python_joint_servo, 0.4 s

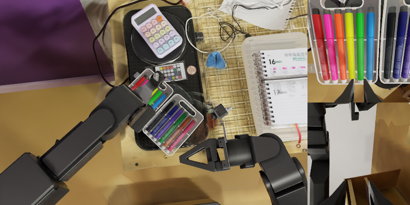R joints -35 14 18 -111 -101 -54 74, 401 -9 212, -1 97 -26, 0 -26 -97, 29. L joints 82 -25 -91 77 85 2 -76, 537 90 114, 9 -11 -99, -76 -65 0, 12. Camera 385 66 899, 21 -3 -98, -12 -99 0
right.servo_j([-0.604, 0.239, 0.322, -1.945, -1.769, -0.937, 1.283])
right.gripper.move(0.029)
left.servo_j([1.437, -0.445, -1.590, 1.340, 1.480, 0.041, -1.327])
left.gripper.move(0.012)

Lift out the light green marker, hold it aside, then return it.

right.gripper.move(0.030)
left.servo_j([1.464, -0.429, -1.673, 1.326, 1.525, 0.043, -1.272])
left.gripper.move(0.013)
